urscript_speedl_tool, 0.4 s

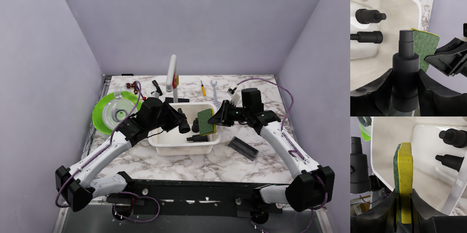R 141 730 434, -75 52 41, 63 75 20, 13. L 2 702 425, 59 52 62, 57 -81 13, 37. Camera 974, -2 85 53, 100 3 0

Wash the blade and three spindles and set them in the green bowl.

speedl(in_tool([-0.016, -0.042, 0.061, 0.00, -0.15, -0.11]), a=5) # right
rq_move(255) # right
speedl(in_tool([0.000, 0.000, 0.000, 0.00, 0.00, 0.00]), a=5) # left
rq_move(255) # left
